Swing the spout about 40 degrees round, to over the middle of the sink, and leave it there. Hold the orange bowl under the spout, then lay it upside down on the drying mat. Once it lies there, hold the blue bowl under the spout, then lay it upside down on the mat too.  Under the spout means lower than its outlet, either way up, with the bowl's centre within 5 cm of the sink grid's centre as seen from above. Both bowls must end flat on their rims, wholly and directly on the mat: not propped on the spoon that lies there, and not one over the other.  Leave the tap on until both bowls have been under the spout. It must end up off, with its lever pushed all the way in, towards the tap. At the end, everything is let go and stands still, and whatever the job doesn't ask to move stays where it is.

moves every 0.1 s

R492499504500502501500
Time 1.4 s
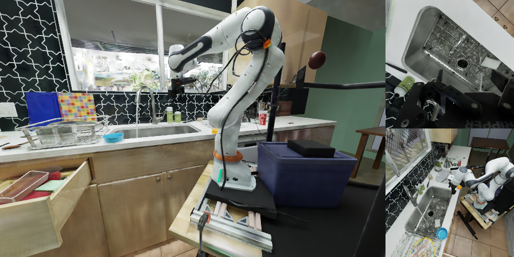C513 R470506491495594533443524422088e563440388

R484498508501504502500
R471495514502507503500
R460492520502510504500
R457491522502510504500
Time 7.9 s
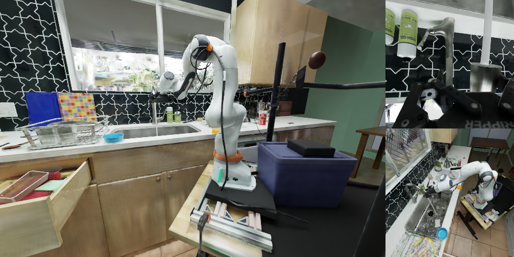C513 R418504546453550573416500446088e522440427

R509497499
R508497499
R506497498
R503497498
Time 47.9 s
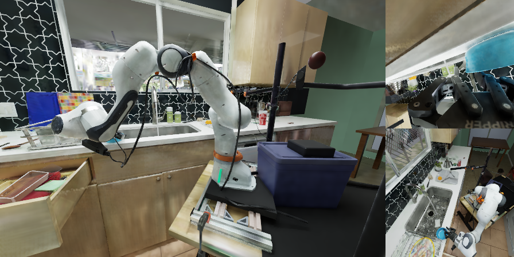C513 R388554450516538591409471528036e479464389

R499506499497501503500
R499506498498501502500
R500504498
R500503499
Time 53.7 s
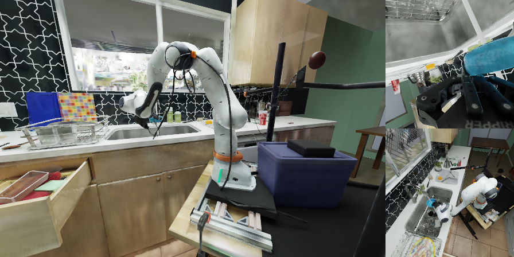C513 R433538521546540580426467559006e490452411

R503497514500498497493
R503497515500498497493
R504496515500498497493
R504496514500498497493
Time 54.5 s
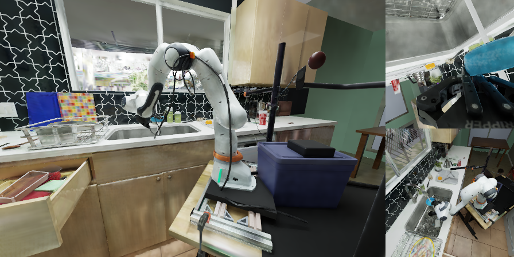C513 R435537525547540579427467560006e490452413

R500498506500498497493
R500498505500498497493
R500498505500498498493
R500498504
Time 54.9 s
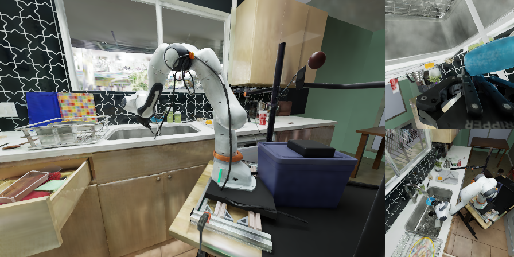C513 R435537526546539579425469559006e490452413

R500498503
hold
hold
hold
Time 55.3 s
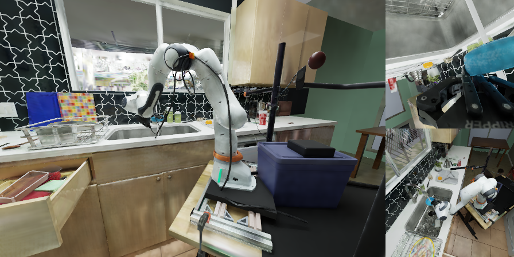C513 R435537526546539580425469558006e490452413

hold
R500500499496496492493
R500500499491492484493
R500500498483485469493
R501501498476480458493
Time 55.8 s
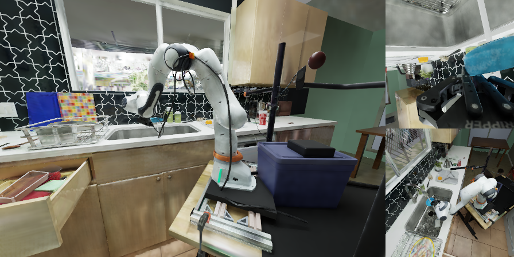C513 R434536527546538580415492552006e490452413

R501502498470475448493
R501501498467473443493
R501500498466472442493
R500499497475479457493
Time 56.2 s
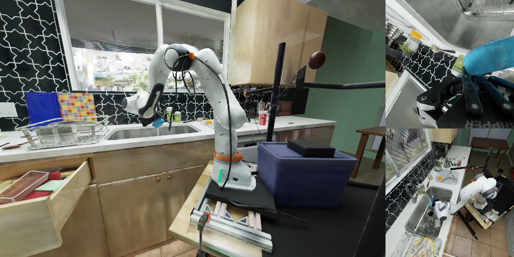C513 R434537527546538580418553522006e490452414

R500498496474479456493
R501498496472477453493
R501497496469475447493
R501497496473478454493
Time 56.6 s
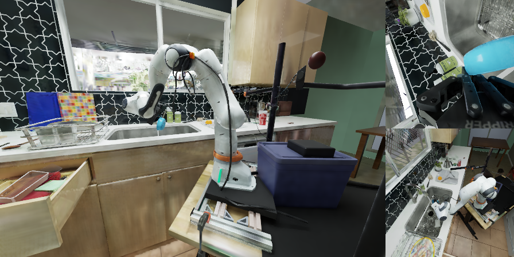C513 R434538527546538580453587486006e490452415

R501496496477481461494
R510497498484488474494
R518497501490494483494
R532499504492498488494
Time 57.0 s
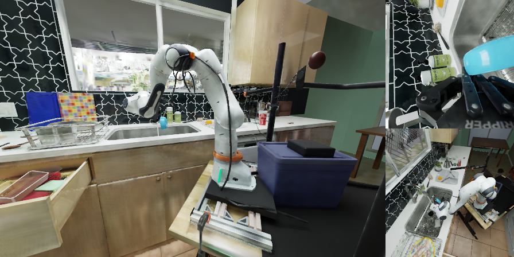C513 R436537529547538580483593467006e491452417

R544500506493499489494
R546501505494500490494
R549501505494500490494
R550501504493500491494
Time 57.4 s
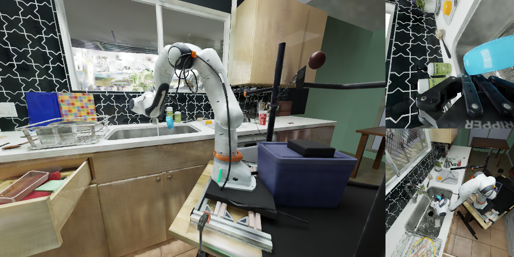C513 R448538533551536578494592462006e494450419

R551501504493500490494
R540501501494499493494
R540502502494499493494
R542502502494499493494
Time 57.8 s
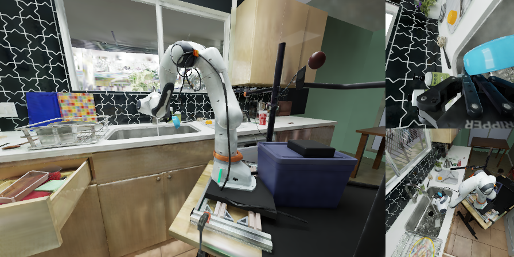C513 R460538536555534576503590457006e498448420

R547503505494499492494
R538502502495499494494
R539502502494500494494
R541502503494500493494
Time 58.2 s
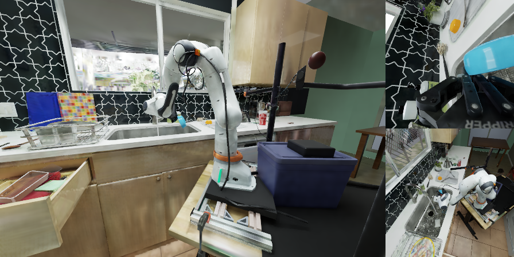C513 R471539540559532574511588453006e501446421

R546502505493499491494
R537503502494499494494
R538503502494499494494
R540502503494499493494
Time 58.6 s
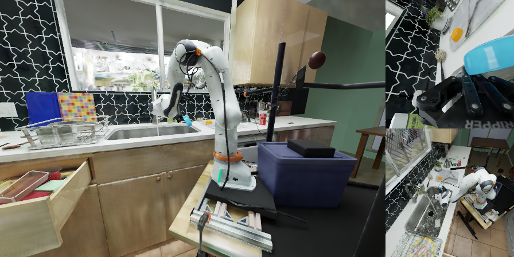C513 R482539543562530573520584449006e503445423

R545502505494499492494
R536503502495499495494
R537503503494499495494
R539503503494498493494
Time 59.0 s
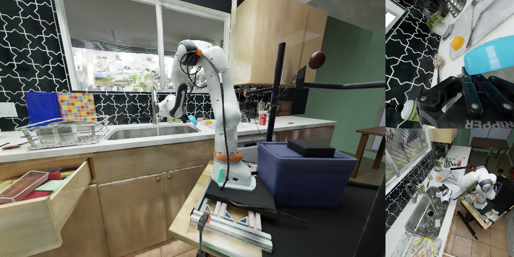C513 R494540546564527572527579445006e506445424

R545503505494498492494
R536503502495498495494
R537503502494498495494
R538502503494497494494
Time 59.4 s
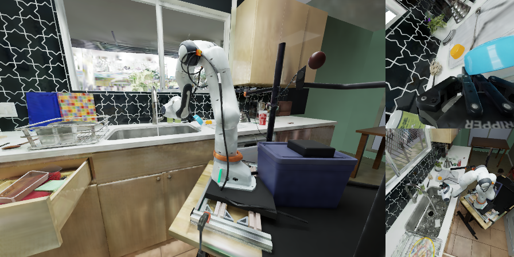C513 R505540550565525572536574442006e508444426

R543502505493497493494
R535503502495498495494
R536503502494498495494
R537503503494498494494
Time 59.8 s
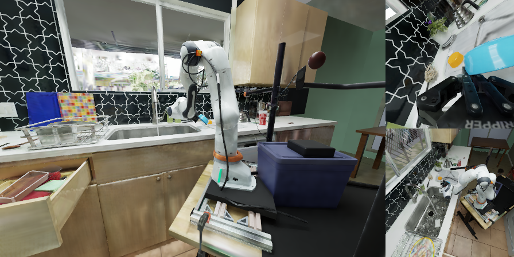C513 R516541553566522572543567440006e510444428

R543503505494497493494
R534503502495498495494e520494504
R536504502495498495494
R536504503494497494494
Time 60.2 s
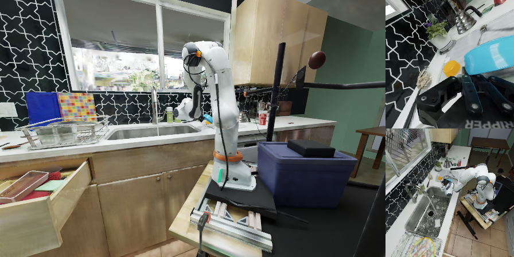C513 R528541556567519572551559437006e513443430

R540503505494497493494
R531503502495498496494
R533503503495498495494
R535504505495497494494
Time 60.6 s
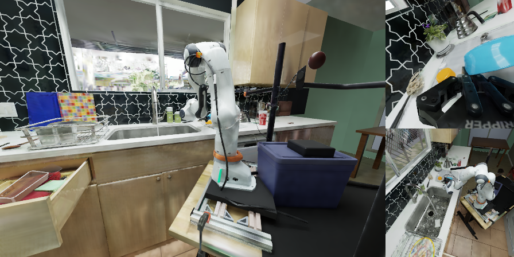C513 R539542559566518573557552436006e515443432

R540505507494497493494
R541509508494498493494
R537511507495498493494
R527511506497498495494
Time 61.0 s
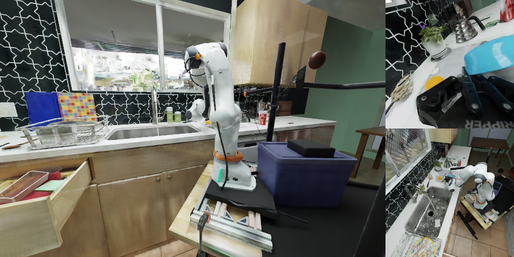C513 R551543562566516573562542434006e516444435

R516515504498499497494
R509518503
R504517503500499500494
R501515504
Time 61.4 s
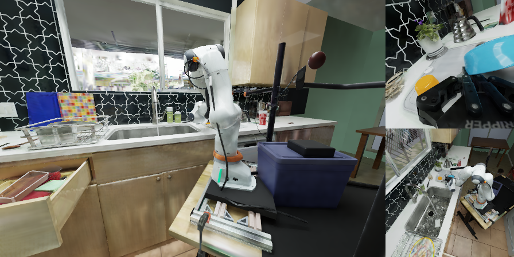C513 R555547562566516573565537434006e514446437

R500513504
R499512504503500503494
R498512504503500503494
R498510504503500503494
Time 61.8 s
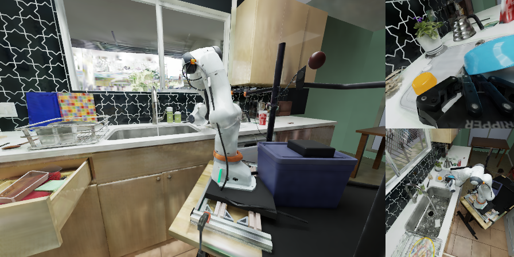C513 R555550562566515574565537434006e511448439

R498510503502500503494
R498511503502500503494
R499509503502500504494
R499507503502500504494
